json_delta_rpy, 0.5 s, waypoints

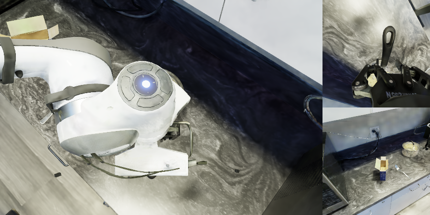R 693 -230 109, 11 12 -99, -65 76 3, 60. Camera 534 -402 722, 36 29 -89, 65 -76 1

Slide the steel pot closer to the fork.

{"arm": {"position": {"x": 10.1, "y": -1.9, "z": -24.1}, "rotation": {"roll": -0.7, "pitch": -1.3, "yaw": -0.1}}}
